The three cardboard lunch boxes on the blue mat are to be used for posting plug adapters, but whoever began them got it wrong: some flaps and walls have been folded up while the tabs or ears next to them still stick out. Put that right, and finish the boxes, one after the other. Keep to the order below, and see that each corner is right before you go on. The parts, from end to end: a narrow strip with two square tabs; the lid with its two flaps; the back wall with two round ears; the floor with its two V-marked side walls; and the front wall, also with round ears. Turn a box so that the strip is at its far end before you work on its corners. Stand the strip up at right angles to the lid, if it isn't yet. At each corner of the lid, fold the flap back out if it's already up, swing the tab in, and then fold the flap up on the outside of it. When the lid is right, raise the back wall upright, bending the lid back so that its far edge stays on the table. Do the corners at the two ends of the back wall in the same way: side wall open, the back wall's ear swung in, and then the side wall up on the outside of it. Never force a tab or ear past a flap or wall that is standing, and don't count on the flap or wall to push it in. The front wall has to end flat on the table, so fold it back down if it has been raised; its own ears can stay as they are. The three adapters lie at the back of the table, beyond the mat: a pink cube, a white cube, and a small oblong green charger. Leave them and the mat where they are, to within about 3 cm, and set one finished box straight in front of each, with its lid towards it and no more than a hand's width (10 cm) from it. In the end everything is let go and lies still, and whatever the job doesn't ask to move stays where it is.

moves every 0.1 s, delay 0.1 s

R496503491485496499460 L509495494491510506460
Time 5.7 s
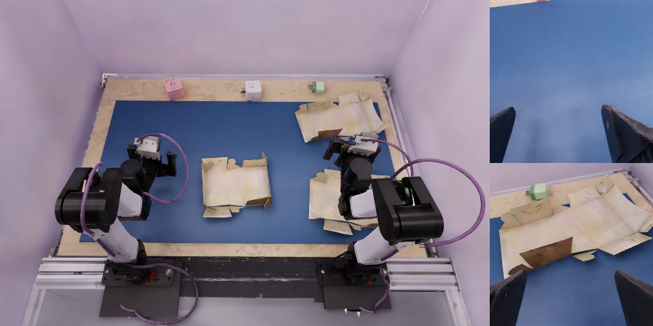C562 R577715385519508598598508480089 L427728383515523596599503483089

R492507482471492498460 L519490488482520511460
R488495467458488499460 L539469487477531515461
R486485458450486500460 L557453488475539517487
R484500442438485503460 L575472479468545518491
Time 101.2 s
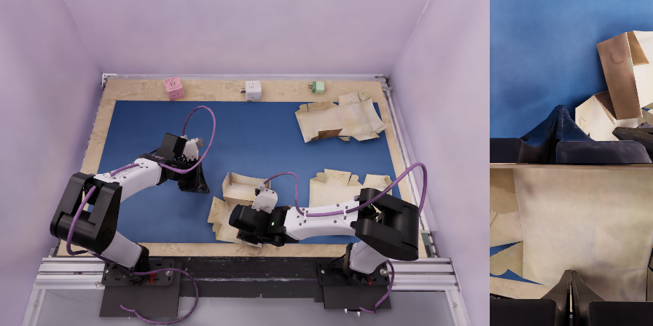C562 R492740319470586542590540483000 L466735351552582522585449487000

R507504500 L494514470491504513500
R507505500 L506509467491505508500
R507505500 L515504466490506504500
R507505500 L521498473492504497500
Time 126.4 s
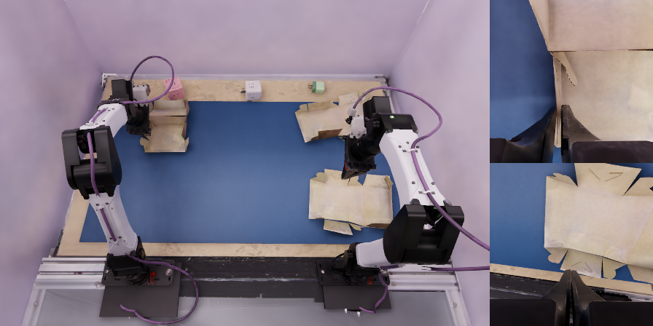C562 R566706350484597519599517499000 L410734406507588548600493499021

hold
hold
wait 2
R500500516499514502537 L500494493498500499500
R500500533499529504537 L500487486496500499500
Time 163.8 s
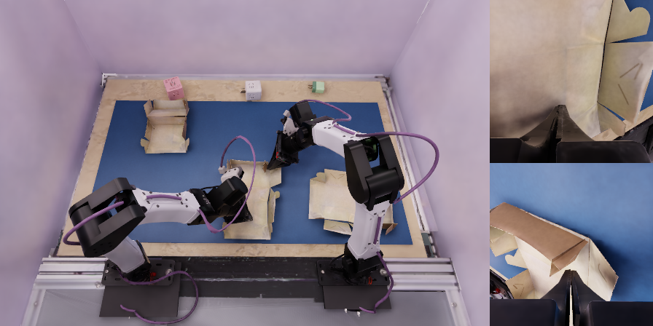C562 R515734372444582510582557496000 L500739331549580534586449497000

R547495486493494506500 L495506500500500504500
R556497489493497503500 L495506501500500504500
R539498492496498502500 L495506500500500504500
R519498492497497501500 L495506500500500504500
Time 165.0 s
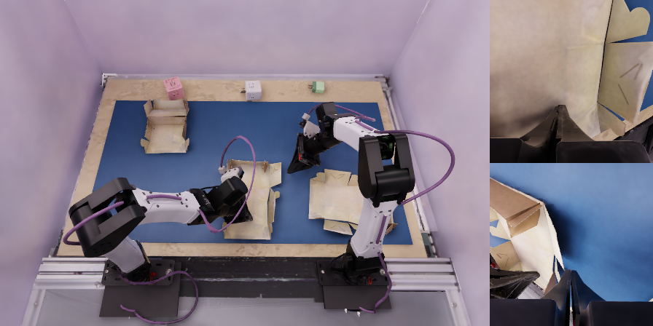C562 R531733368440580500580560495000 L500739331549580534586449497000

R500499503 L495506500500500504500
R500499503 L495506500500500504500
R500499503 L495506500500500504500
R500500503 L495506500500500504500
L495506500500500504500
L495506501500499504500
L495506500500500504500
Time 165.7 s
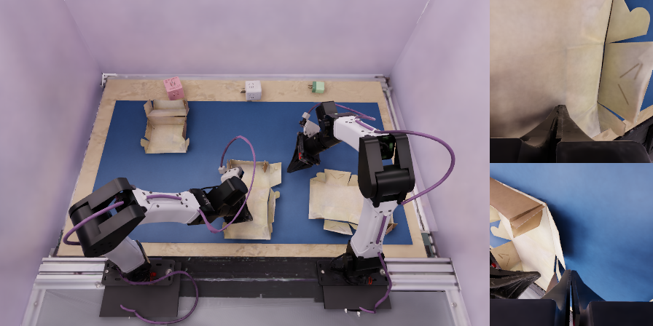C562 R531733369440580501580560496000 L500739331549580534586449497000

L495506500500500504500
R507511500500503489500 L495506500500500504500
R513521500499505478500 L495506500500500504500
R507524501502506473500 L495506500500500504500
R496523501504504473500 L495506500500500504500
R486516502505503480500 L495506500500500504500
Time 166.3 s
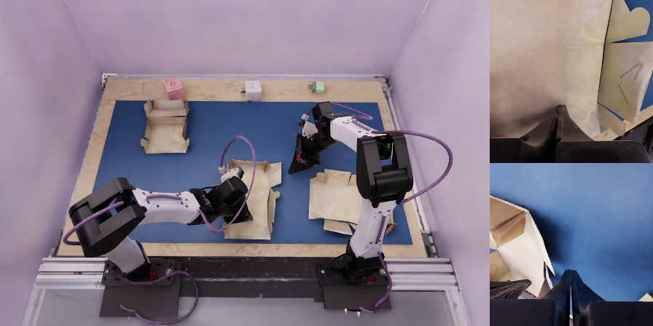C562 R532736369451587502587549494000 L500739331549580534586449497000

R482510503506503487500 L495506500500500504500
R482501505504503499500 L495506500500500504500
R480494506502503509500 L495506500500500504500
R480490506500503513500 L495506500500500504500
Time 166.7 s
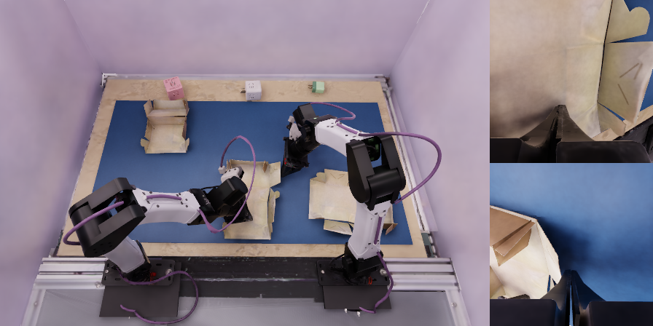C562 R525738368459591504591541497000 L500739331549580534586449497000

R479488505500502515500 L494506500500500504500
R482490504500501512500 L494506500500500504500
R484492503501501509500 L494506500500500504500
R489495503501501506500 L495506500500500504500
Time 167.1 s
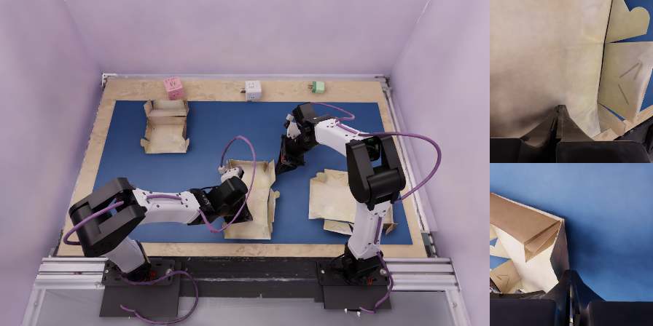C562 R520735368449586503586551496000 L500739331549580534586449497000

R493497503501501504500 L495506500500500504500
R495499503 L495506500500500504500
R496500502 L495506500500500504500
R497500503 L495506500500500504500
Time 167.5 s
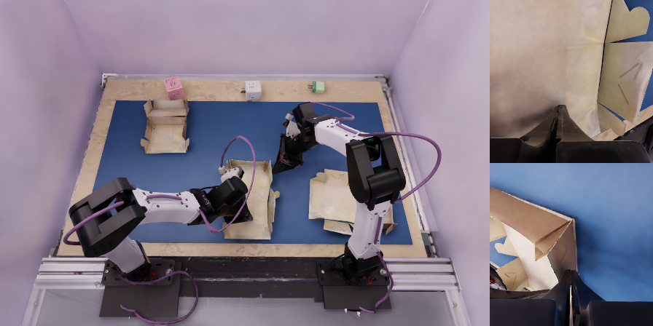C562 R519734369446584503584554495000 L500739331549580534586449497000

R497500503 L495506500500500504500
R498501502 L494506500500500504500
R498501501 L495506500500500504500
L494506500500500504500
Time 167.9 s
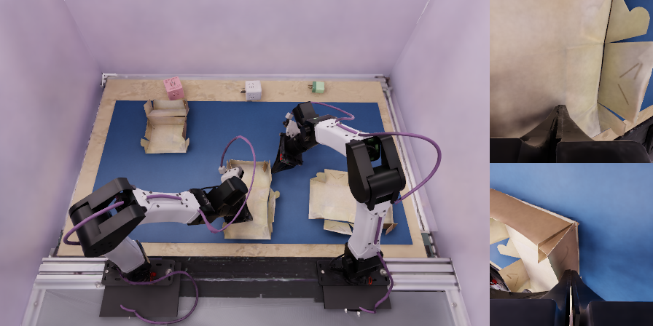C562 R518734369445583504583555495000 L500739331549580534586449497000

R499501498 L495506500500500504500
R500502498 L494506500500500504500
R500502497 L495506500500500504500
R501502497 L495506500500500504500
R501502498 L495506500500500504500
R501502498 L494506500500500504500
R501502498 L494506500500500504500
R501502498 L495506500500500504500
R501502498 L495506500500500504500
R501502498 L495506500500500504500
R501502498 L495506500500500504500
R501502498 L495506500500500504500
R501501498 L494506500500500504500
R501501498 L494506500500500504500
L494506500500500504500
L495506500500500504500
L495506500500500504500
L495506500500500504500
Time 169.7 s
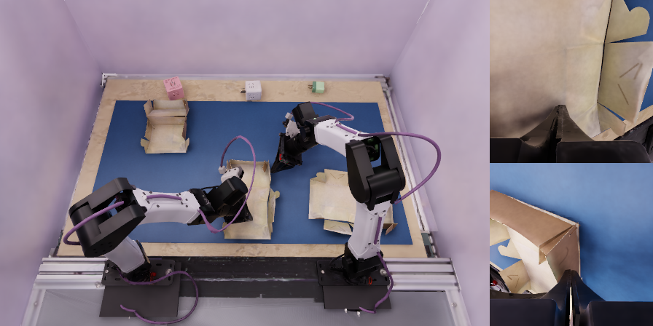C562 R518734369445583505583555495000 L500739331549580534586449497000

R508493494498500499500 L494506500500500504500
R516485489495500498500 L495506500500500504500
R517472492496500498500 L495506500500500504500
R516458497499500500500 L495506500500500504500
R515451512506503497500 L494506500500500504500
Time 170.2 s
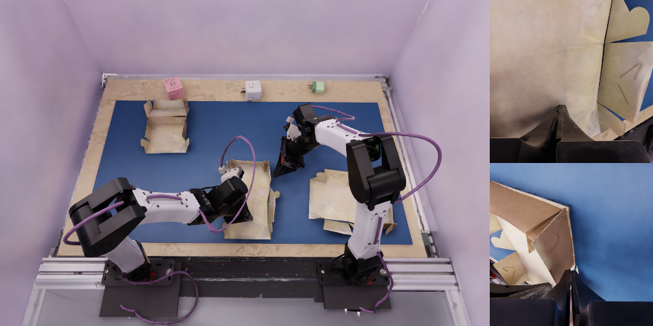C562 R520734365447585498585552492000 L500739331549580534586449497000

R515450522510505495500 L495506500500500504500
R508460522517506485500 L495506500500500504500
R503472519522508476500 L495506500500500504500
R496480511533510467500 L494506500500500504500
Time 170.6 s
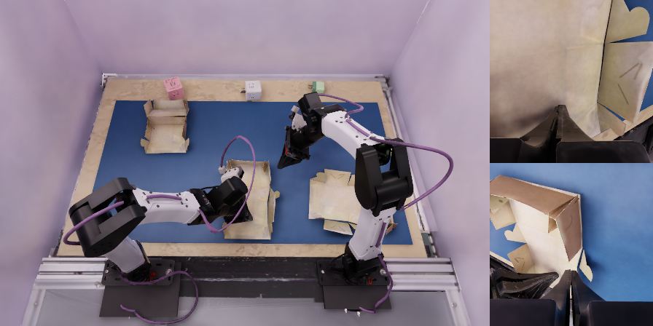C562 R523724368450586503586551493000 L500739331549580534586449497000

R487480505543511463500 L494506500500500504500
R490488499546513466534 L494506500500500504500
R496493500547516472534 L495506500500500504500
R506500506539516480528 L495506500500500504500
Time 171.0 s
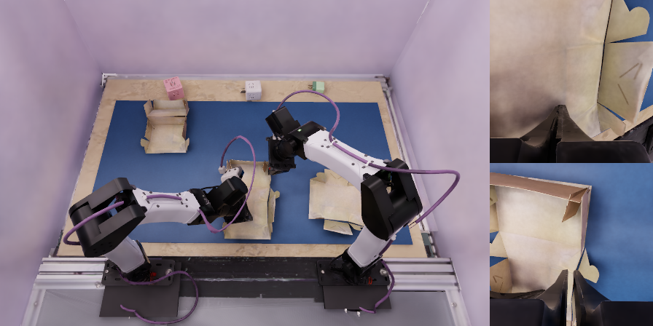C562 R515722360480592533598518507019 L500739331549580534586449497000

R510502510532515487500 L495506500500500504500
R510493519524513494500 L495506500500500504500
R507486523519511498500 L495506500500500504500
R503480523515509501500 L494506500500500504500
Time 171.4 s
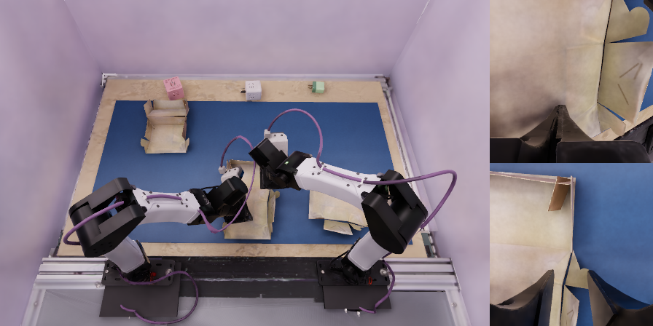C562 R517728356497586552600501505034 L500739331549580534586449497000

R502481519513507502500 L494506500500500504500
R501483516510505502500 L495506500500500504500
R501484514510505502500 L495506500500500504500
R502487511508504501500 L495506500500500504500
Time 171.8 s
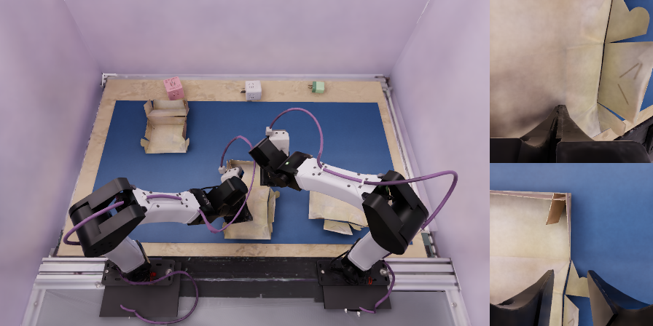C562 R517725359499581558600501501034 L500739331549580534586449497000

R502491508505503500500 L494506500500500504500
R502496504503502499500 L495506500500500504500
L495506500500500504500
L495506500500500504500
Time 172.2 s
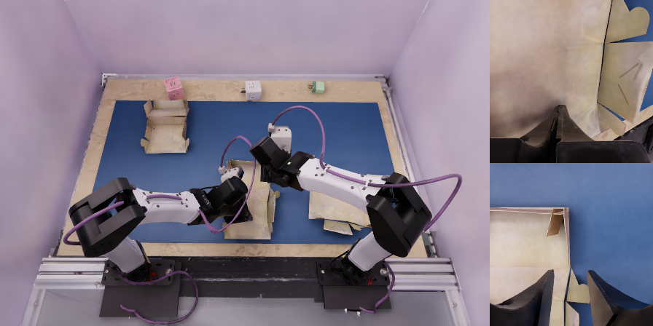C562 R518723362500578563600502498034 L500739331549580534586449497000

L494506500500500504500
L494506500500500504500
L494506500500500504500
L495506499500500504500
L495506499500500504500
L495506500500500504500
R494506507501498502500 L494506500500500504500
R490511513503498504500 L494506500500500504500
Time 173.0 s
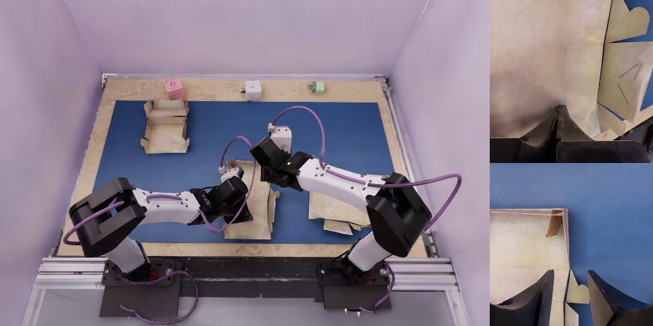C562 R518722362501577564600501497034 L500739331549580534586449497000

R493526515501498502500 L494506500500500504500
R500543513498498499500 L495506500500500504500
R505547507495498497500 L495506500500500504500
R508539505495498497500 L495506500500500504500
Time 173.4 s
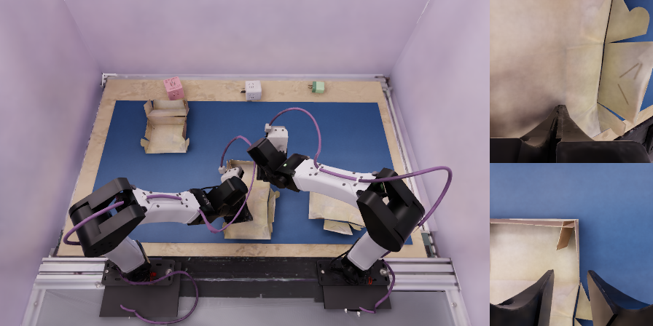C562 R515728365499576565600503498034 L500739331549580534586449497000

R504522504497498499500 L494506500500500504500
R501512503 L494506500500500504500
R502510501 L495506500500500504500
R504511499497498500500 L495506499500500504500
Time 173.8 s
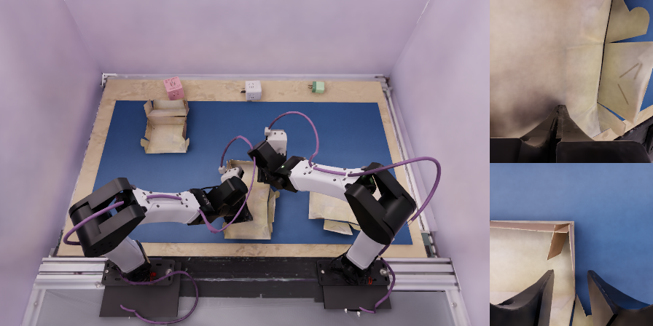C562 R516733367499576565600502498034 L500739331549580534586449497000

R505512498497499499500 L495506499500500504500
R505511498497499499500 L494506500500500504500
R503508498 L494506500500500504500
R501503499 L494506500500500504500
